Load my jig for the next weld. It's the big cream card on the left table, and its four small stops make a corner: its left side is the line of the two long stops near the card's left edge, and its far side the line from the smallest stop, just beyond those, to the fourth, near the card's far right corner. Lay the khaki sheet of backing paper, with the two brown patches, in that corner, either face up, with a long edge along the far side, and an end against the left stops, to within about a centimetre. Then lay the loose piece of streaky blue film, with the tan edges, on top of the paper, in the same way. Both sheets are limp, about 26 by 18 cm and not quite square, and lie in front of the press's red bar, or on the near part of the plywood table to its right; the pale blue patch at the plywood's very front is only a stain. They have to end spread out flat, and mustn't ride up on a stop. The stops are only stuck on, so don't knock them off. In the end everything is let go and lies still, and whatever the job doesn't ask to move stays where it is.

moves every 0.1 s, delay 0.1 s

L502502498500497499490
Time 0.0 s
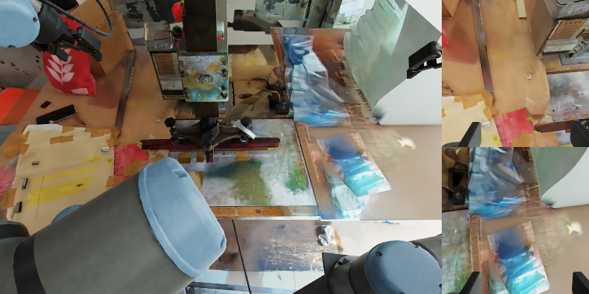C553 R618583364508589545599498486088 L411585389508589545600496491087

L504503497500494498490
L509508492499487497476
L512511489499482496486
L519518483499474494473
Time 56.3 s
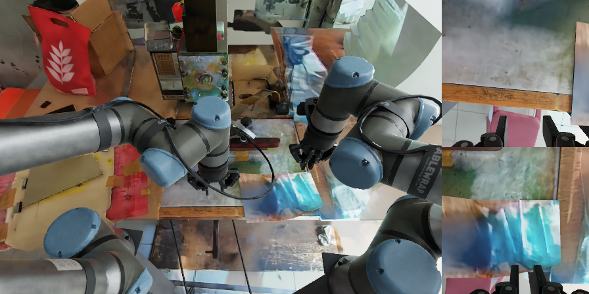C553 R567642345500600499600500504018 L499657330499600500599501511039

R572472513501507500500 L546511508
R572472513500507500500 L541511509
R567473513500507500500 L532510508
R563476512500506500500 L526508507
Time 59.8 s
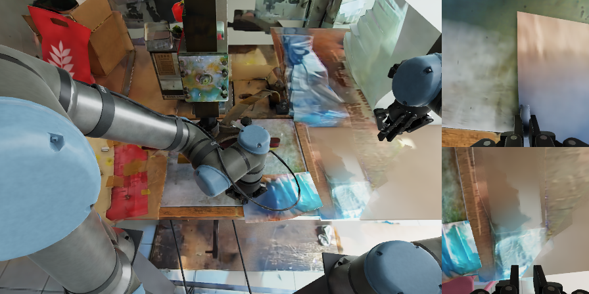C553 R610625353500600500599500489018 L518683335500600500599500510009

hold
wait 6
L499497500
L499495499
L496488498
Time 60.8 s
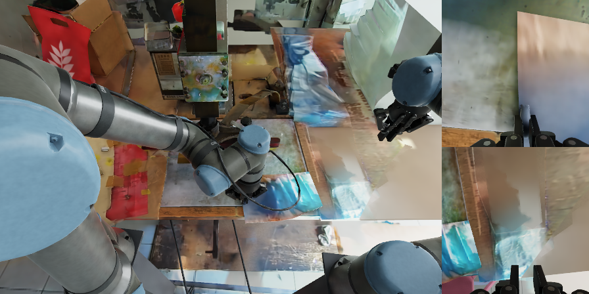C553 R610625353500600500599500489018 L517682335499600499599501510009

L494483498
L486477494
L479476491
L467476487
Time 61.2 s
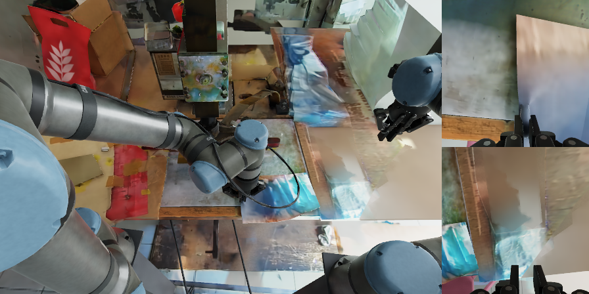C553 R610625353500600500599500489018 L513675333499600499599501510009

L460478486
L449484485
L443488486
L436494491
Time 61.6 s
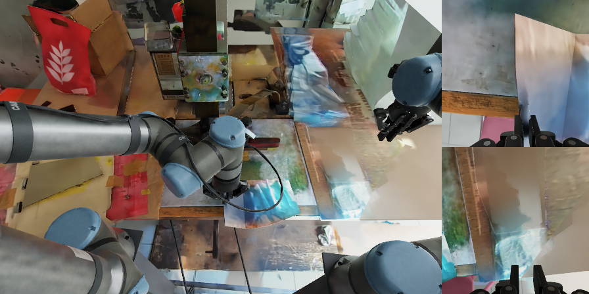C553 R610625353500600500599500489018 L496669328499600499599501510009

L434495496501501500492
L433498504500502500492
L434499509500503500492
L435501514
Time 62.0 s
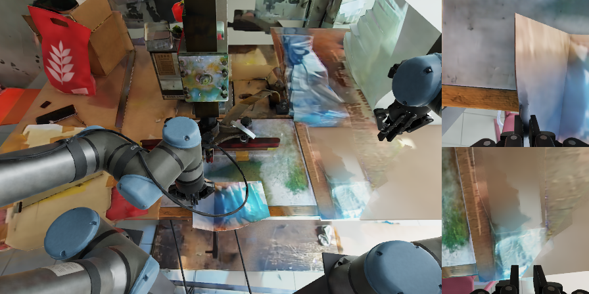C553 R610625353500600500599500489018 L472667328500600499600500508009

L436501516501502500492
L437501518
L437500519
L437501519
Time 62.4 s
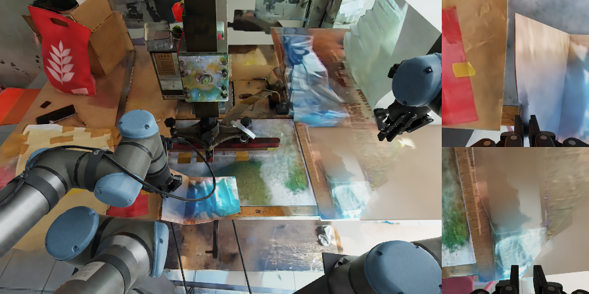C553 R610625353500600500599500489018 L449668335500600500600500507009

L437501519
L437501516499498500492
L436500515
L434500511500496500492
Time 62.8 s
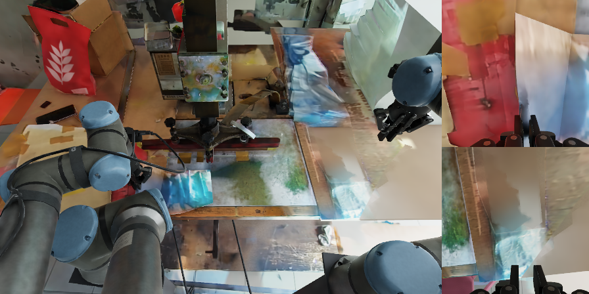C553 R610625353500600500599500489018 L426668341500600500600500508009

L433499510500496500492
L431498506500494500492
L431498504500494500492
L429498502500493500492
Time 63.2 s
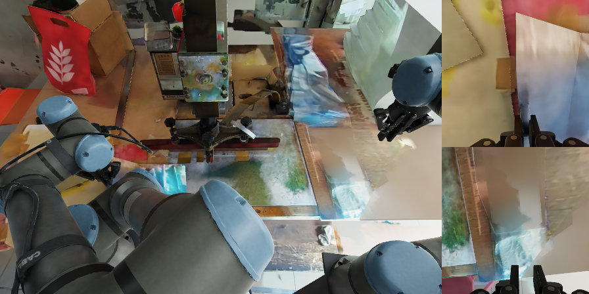C553 R610625353500600500599500489018 L402667344500600500599500515009

L429499502500493500492
L429499501500493500492
L429500500500493500492
L433502499500493500492
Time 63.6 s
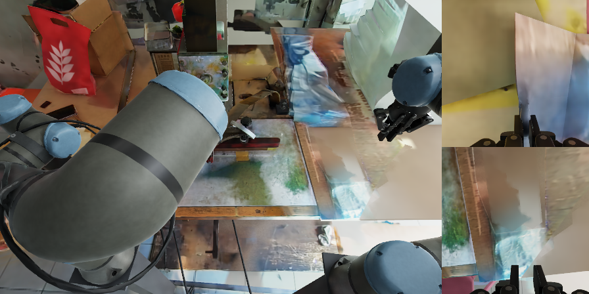C553 R610625353500600500599500489018 L376667345500600500597500523009

L436505499500494500492
L442509498500495500492
L446512498500496500492
L456516497500497500492
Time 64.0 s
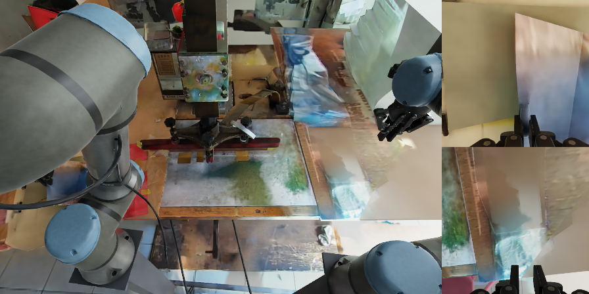C553 R610625353500600500599500489018 L354670344500600500595500530009

L462517497
L473516497500499500492
L478513497
L487509498
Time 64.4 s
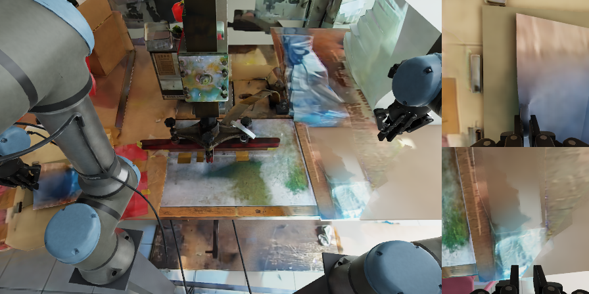C553 R610625353500600500599500489018 L342675343500600500595500532009

L490506499
L496502500
L498501500
hold
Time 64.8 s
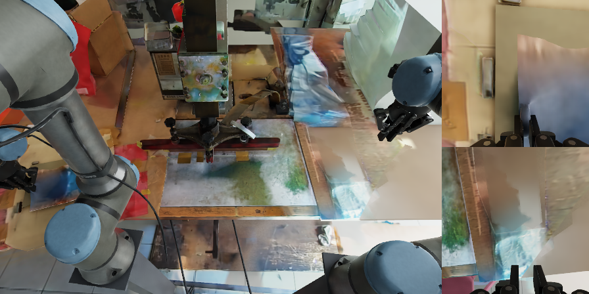C553 R610625353500600500599500489018 L340677343500600500595500532009

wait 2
L498500500
L497500500
L493500500
L490501500
L487502500
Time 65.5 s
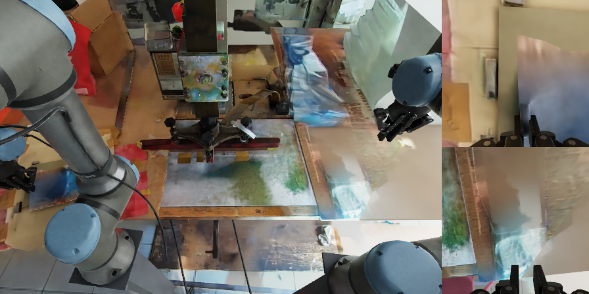C553 R610625353500600500599500489018 L338677343500600500595500532009

L487502501
L490501501
L493500500
L497500500
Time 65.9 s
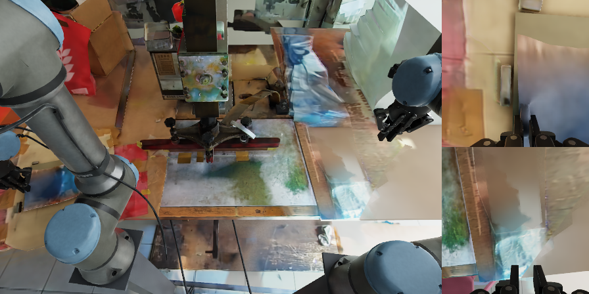C553 R610625353500600500599500489018 L334677343500600500595500532009

hold
hold
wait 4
L500501500
L500501501500499500514
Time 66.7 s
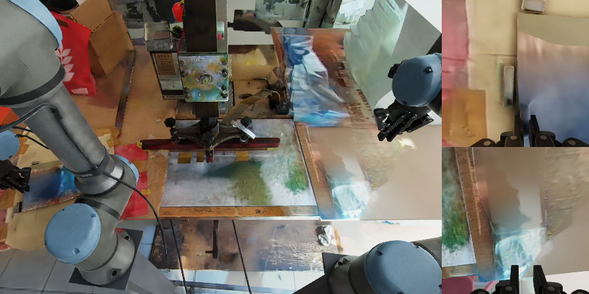C553 R610625353500600500599500489018 L334678343500600500595500532009

hold
L500500500500499500505
L500500500
L500500500500500500491
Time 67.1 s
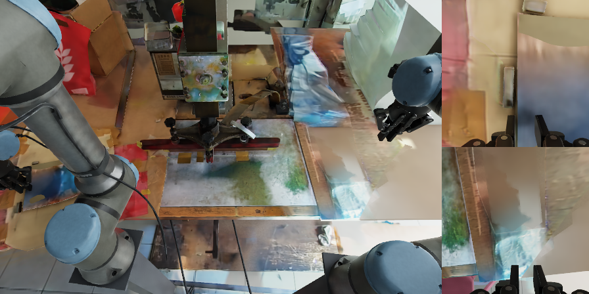C553 R610625353500600500599500489018 L334678344500600500594500533014

hold
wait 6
L500496500
L500492500
L502484501500500500505
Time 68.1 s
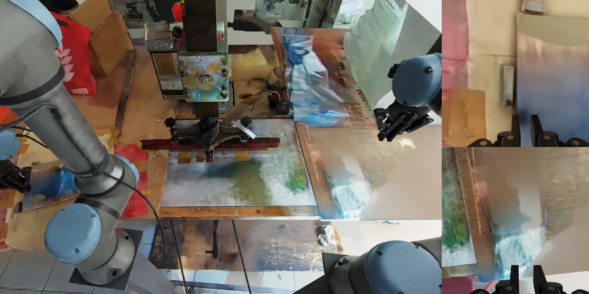C553 R610625353500600500599500489018 L334677344500600500594500533014

L505479501500500500505
L516474504500500500508
L525472506
L540473510500500500507
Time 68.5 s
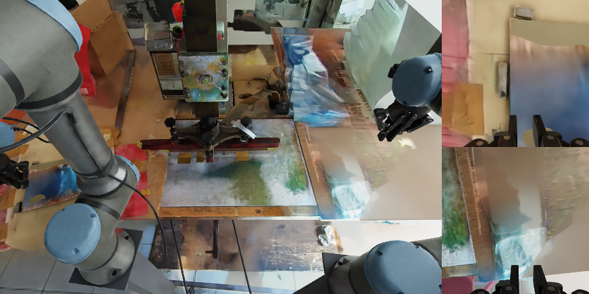C553 R610625353500600500599500489018 L339668345500600500594500533022

L549475511
L561480513500500500509
L566483515500500500505
L571487516500500500511
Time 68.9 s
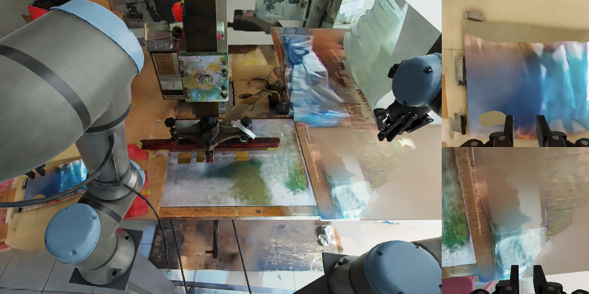C553 R610625353500600500599500489018 L359660349500600500594500533031

L571486516500500500506
L571486516500500500511
L571486516500500500505
L567488515500500500509
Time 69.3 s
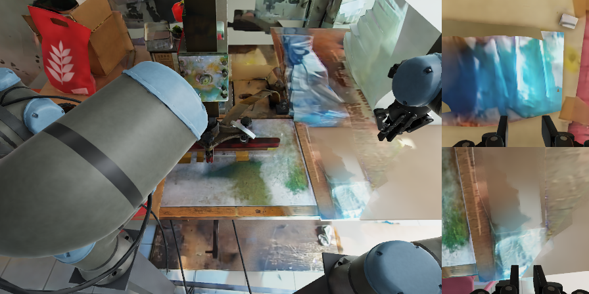C553 R610625353500600500599500489018 L385655356500600500594500533042

L562488514
L550490512500500500507
L541491510
L527495506
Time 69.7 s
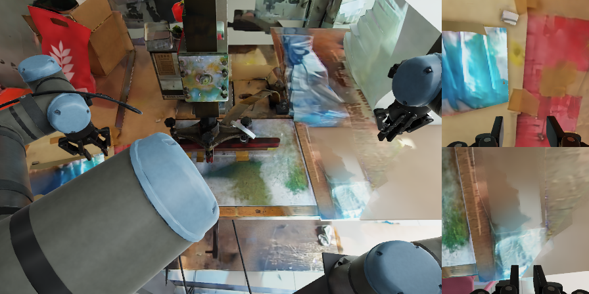C553 R610625353500600500599500489018 L404651360500600500594500533049

L518496505
L507498502
L503499501
hold
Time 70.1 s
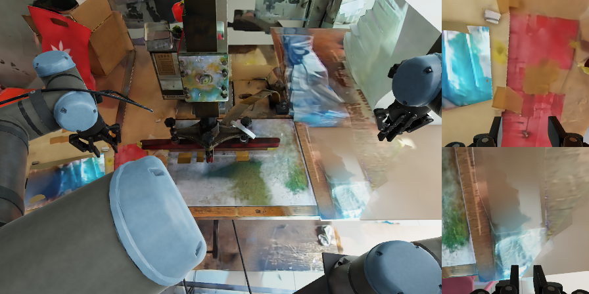C553 R610625353500600500599500489018 L409650361500600500594500533049

hold
hold
hold
hold
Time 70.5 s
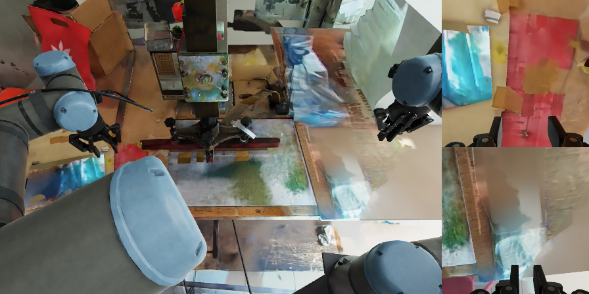C553 R610625353500600500599500489018 L409650361500600500594500533049

hold
hold
hold
hold
